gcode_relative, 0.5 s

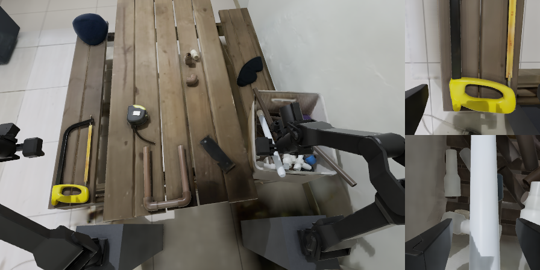R 300 -284 -37, 18 -2 -98, -2 -100 1, 47. L 309 614 -27, 10 -2 -99, 10 -99 3, 84. Camera 59 4 655, 41 -2 -91, -4 -100 0

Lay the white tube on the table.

T1 G91 G1 X4.4 Y0.0 Z-20.0 A0.0 B-0.1 C-0.2 S2.5
T2 G91 G1 X0.0 Y0.0 Z0.0 A0.0 B0.0 C0.0 S85.7
